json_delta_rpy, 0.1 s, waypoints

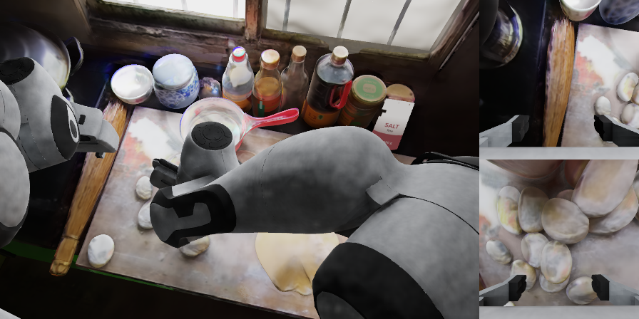R 352 192 65, -14 21 -97, -25 -95 -17, 78. L 401 455 132, 0 0 -100, 17 -99 0, 78. Camera 85 23 889, 44 9 -89, 20 -98 0

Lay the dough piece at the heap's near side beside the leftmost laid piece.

{"right": {"position": {"x": 2.9, "y": 2.0, "z": -4.1}, "rotation": {"roll": -0.4, "pitch": -0.8, "yaw": -0.6}}, "left": {"position": {"x": 0.4, "y": 0.1, "z": 0.6}, "rotation": {"roll": 0.0, "pitch": 0.1, "yaw": -0.3}}}
